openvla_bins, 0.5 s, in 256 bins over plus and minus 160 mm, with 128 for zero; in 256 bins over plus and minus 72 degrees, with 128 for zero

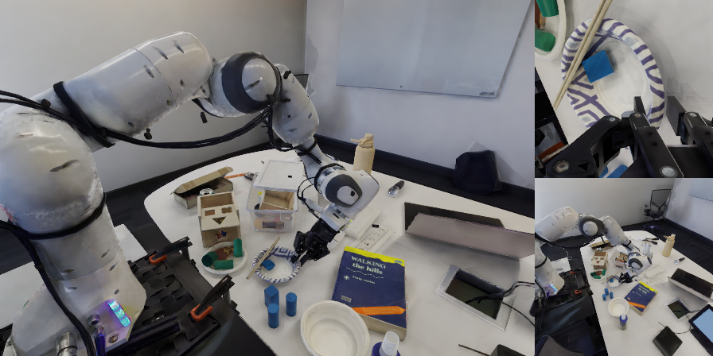R 97 265 831, -60 77 22, 77 50 40, 28. Camera 647, -2 -89 -45

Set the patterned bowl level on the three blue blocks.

126 129 128 128 128 130 83
